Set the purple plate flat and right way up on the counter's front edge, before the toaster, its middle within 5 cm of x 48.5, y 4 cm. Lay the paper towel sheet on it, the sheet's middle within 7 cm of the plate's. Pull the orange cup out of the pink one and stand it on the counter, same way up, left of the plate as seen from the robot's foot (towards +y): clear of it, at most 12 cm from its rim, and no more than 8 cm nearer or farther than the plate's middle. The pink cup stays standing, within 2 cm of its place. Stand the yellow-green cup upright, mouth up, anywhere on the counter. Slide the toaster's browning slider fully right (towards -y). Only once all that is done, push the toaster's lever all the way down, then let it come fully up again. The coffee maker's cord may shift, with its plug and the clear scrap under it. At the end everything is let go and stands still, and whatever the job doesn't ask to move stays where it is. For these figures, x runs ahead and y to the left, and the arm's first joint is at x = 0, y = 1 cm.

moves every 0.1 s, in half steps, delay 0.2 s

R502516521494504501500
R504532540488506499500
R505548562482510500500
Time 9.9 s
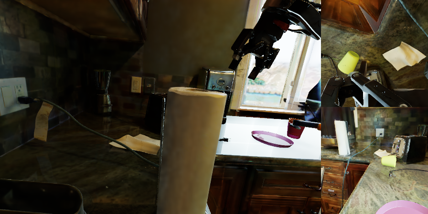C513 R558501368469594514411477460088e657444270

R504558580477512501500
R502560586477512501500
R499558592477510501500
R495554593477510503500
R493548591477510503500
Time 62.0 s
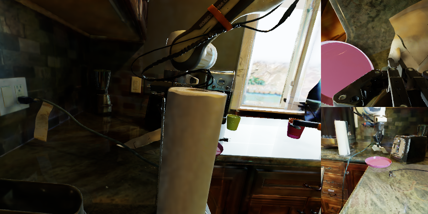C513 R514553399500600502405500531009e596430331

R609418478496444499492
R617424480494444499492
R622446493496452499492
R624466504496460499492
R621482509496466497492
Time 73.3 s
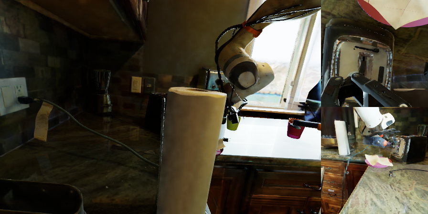C513 R536552419434568533455500411088e610426330

hold
R488512508500506498460
R477522512500514498460
R457542522502524498460
R440560532503530495460
R438568540502526490460
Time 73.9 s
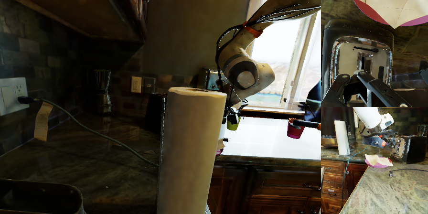C513 R534552419434566536450497414067e607427330

R444572543502518488460
R456564544502510488460
R466554544504506491461
R477540542504504493470
R482530537503504495479
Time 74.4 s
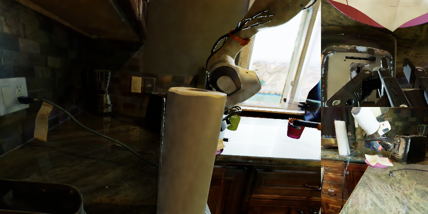C513 R526560422440568543440498420021e595431332

R487524532503502496488
R492518529
R504516531
R513514537
R522514543
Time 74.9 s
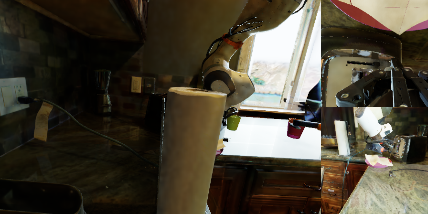C513 R525563424442568544440500420000e590433333

R527514547
R525514544
R522516539
R516516532
R510518522
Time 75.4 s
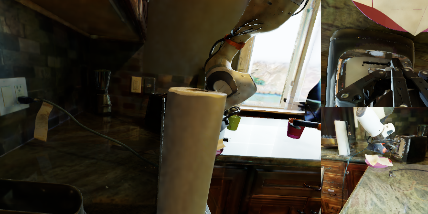C513 R531562430443568546438501422000e591433334

R506518520
R506518518
R510520520
R514518521
R510520519
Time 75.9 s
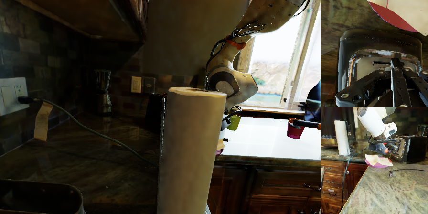C513 R533562432443568546438502422000e591433335

R505518515
R502520511
R498520508
R498520508
R498518508
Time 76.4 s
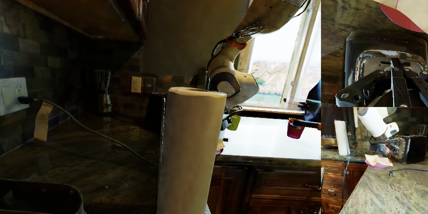C513 R534562434443568547438502422000e591434336

R501518506
R499512506
R497506505
R495500505
R495496505
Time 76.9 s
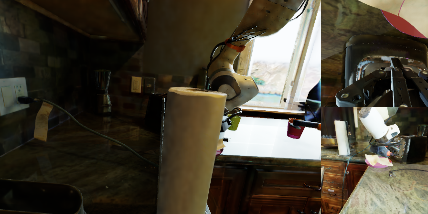C513 R535565434442568545439501421000e590435337

R495494505
R497496504
hold
hold
hold
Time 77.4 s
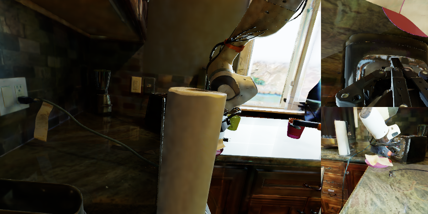C513 R534564435442568545439501420000e589435337

hold
R504494491
R507486485
R490488471
R474488458
R458490448
R449490442
R455496460
R455500472
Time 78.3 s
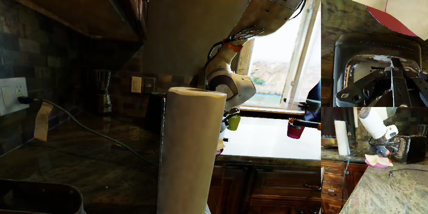C513 R530565430442569544439500421000e589435336

R467498491
R486502507
R503502517
R514502519
R525500526
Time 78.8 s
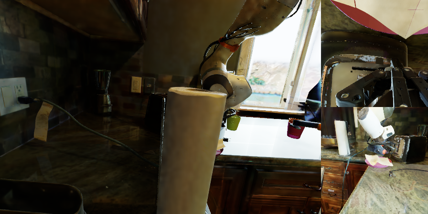C513 R525565427441569543440499420000e587435335

R532498531
R534498532
R531498529
R526498524
R517498516
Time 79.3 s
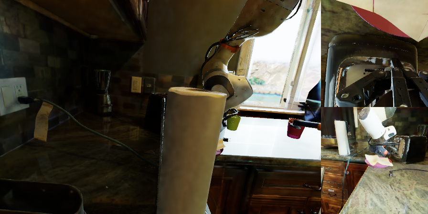C513 R529566431443569545439501421000e587436336

R514498511
R514498509
R516500510
R518500512
R520500512
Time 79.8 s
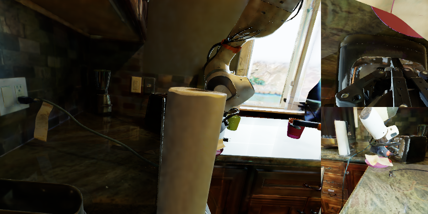C513 R532566433443569545439501421000e588436337

R520500510
R520500510
R520500510
R520500510
R520500510
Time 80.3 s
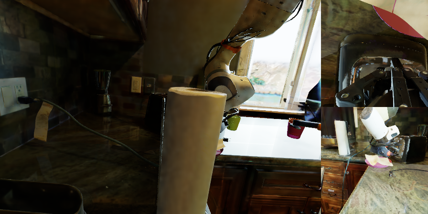C513 R531566433442569544440501420000e588436337

R520500510
R520498510
R520498510
R518494502
R518488494
R530466474
R541442451
R568418441498504498500
R588398433496502497500
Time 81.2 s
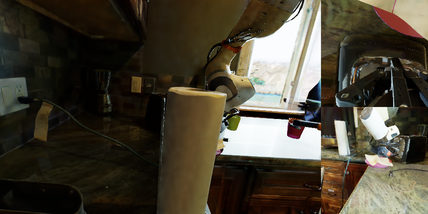C513 R533565433442569544440500420000e592434336

R595404448495498497500
R595420465490498498500
R594440481488498498500
R569464482488500498500
R568472488489500496500
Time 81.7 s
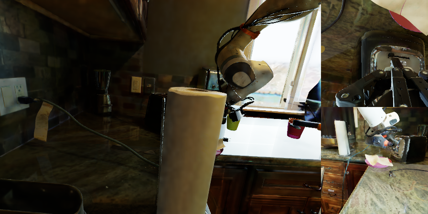C513 R550551431447573543439501421000e608427332

R569476492487500493500
R578474498486500491500
R562476495489502496500
R564474495490502498500
R568474496490502498500
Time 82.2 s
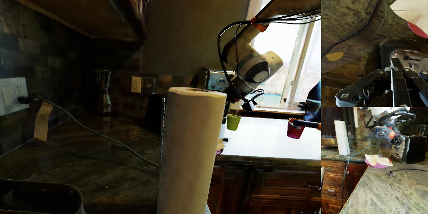C513 R564547435452579537438500421000e619425330

R577472502487500495500
R559476494488500499500
R557476493488500499500
R556474495488498499500
R562474499486498497500
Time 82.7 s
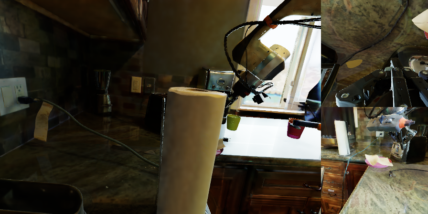C513 R579543440458584534436500423000e626424327

R546476497488498499500
R548470504488498499500
R549466510486498499500
R558464516484498497500
R545468511488498498500
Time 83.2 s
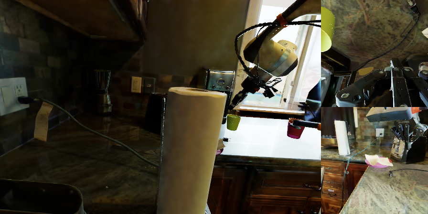C513 R592540443463588529436498423000e630424325

R550470515489498496500
R554470515487498495500
R563468521485498493500
R551474519487500495500
R552476523485500493500
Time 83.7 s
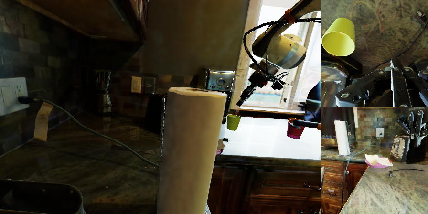C513 R605534447467591524436497424000e631424325

R556476524483498492500
R564472528484498490500
R550476525486498491500
R552474527486498491500
R553472528486498491500
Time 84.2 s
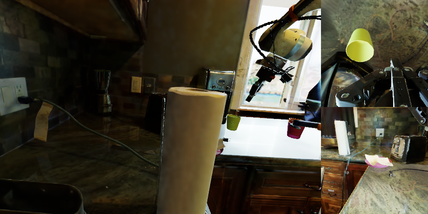C513 R619528451471594518434495425000e630425328

R563468532484498490500
R550474527488498491500
R553470528488496491500
R555470528486494491500
R563464532486494491500
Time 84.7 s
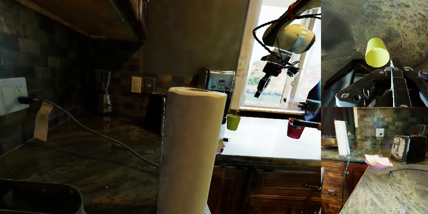C513 R631523456477596513432493427000e627426334

R549470529488494491500
R551470531488494491500
R552472533488492491500
R562468537488492491500
R546474532489492494500
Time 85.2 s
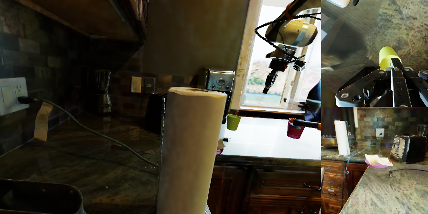C513 R644517460483598506431492428000e623429342

R548480533489492494500
R550484535489492496500
R560484537489494496500
R544488536492494498500
R546498534494492501500
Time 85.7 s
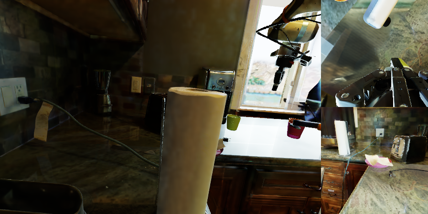C513 R659513463490600499430493429000e622433352

R548506533494492501500
R557510532493492503500
R539508531495492503500
R539518529497492505500
R539526527497492505500
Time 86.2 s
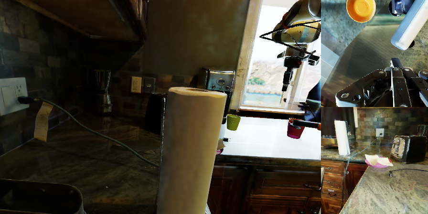C513 R675514465494600495429492430000e624439362

R546532526499492506500
R532528525499492506500
R530534521501490506500
R530540521500490508500
R533546519502490509500
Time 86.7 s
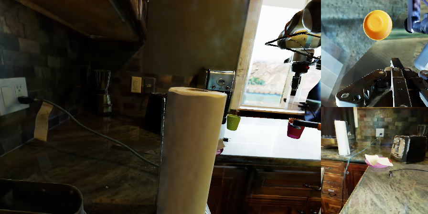C513 R688520465496600492429492430000e628445369

R524540521504492509500
R520536523505492507500
R513532525507492508500
R508526530507492506500
R506524532509492506500
